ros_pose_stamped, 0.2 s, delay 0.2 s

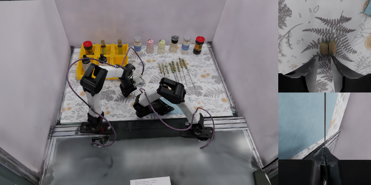R 138 -155 47, 53 -73 -43, 27 -34 90, 1. L 254 144 18, 9 -24 -97, -93 -38 1, 24. Camera -593 17 1155, 61 3 -79, 4 -100 0
right_pose: {position: {x: 0.1376, y: -0.1546, z: 0.0466}, orientation: {x: 0.802, y: 0.271, z: 0.161, w: 0.508}}
right_gripper: {position: 0.0009}
left_pose: {position: {x: 0.2545, y: 0.1435, z: 0.0178}, orientation: {x: 0.824, y: -0.552, z: 0.104, w: 0.073}}
left_gripper: {position: 0.0241}

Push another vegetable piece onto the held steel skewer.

right_pose: {position: {x: 0.1377, y: -0.1546, z: 0.0466}, orientation: {x: 0.802, y: 0.271, z: 0.161, w: 0.508}}
right_gripper: {position: 0.0000}
left_pose: {position: {x: 0.2619, y: 0.1289, z: 0.0186}, orientation: {x: 0.823, y: -0.554, z: 0.106, w: 0.073}}
left_gripper: {position: 0.0250}
